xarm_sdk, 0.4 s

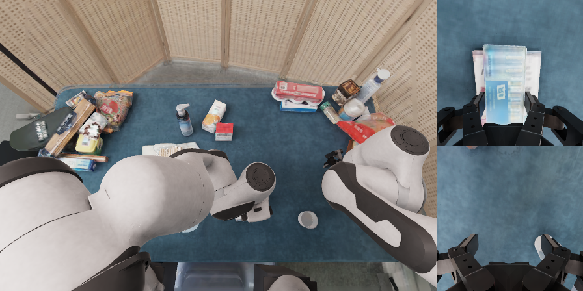R 368 -356 149, 0 1 -100, -95 -31 0, 84. L 302 -93 36, 0 1 -100, -28 96 1, 52. Camera 162 -15 888, 37 4 -93, 8 -100 -1
right.set_servo_cartesian([367.7, -355.9, 148.6, -179.7, 0.4, -71.8])
right.set_gripper_position(844)
left.set_servo_cartesian([302.3, -93.1, 35.7, 179.7, 0.0, -163.6])
left.set_gripper_position(516)

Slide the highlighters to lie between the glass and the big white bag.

right.set_servo_cartesian([367.7, -355.8, 148.6, -179.8, 0.3, -71.8])
left.set_servo_cartesian([303.2, -92.0, 33.7, 179.7, 0.0, -163.5])
left.set_gripper_position(737)
